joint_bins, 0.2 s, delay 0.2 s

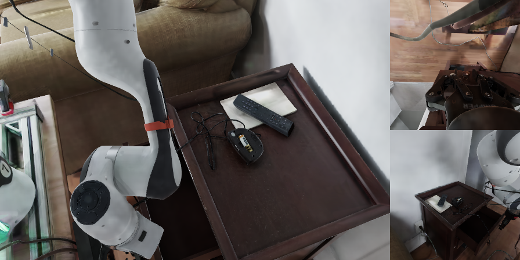R joints 46 68 -39 -148 136 132 -115, 248 -138 168, 11 0 -99, -2 100 0, 50. Camera 303 -386 1026, 18 52 -83, 95 -32 0

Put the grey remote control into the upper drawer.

128 128 128 128 128 128 128 144
